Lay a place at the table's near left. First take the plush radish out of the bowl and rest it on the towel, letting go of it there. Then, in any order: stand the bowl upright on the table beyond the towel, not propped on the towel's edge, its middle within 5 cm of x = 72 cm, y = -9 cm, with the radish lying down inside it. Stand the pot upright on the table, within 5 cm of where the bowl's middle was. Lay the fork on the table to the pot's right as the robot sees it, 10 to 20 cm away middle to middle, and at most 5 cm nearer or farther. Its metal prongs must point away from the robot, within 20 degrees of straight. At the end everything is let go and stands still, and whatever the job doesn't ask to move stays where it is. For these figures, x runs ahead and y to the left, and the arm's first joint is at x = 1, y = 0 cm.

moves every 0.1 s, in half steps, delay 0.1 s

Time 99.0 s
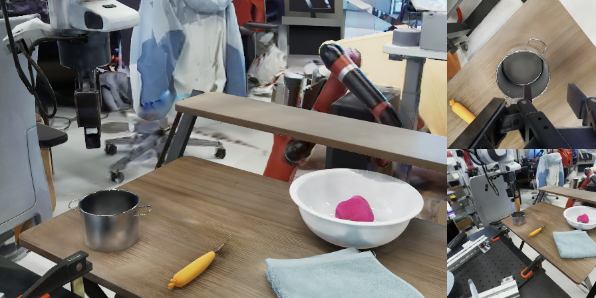C521 R450580454500600500480500598044e426446361

done
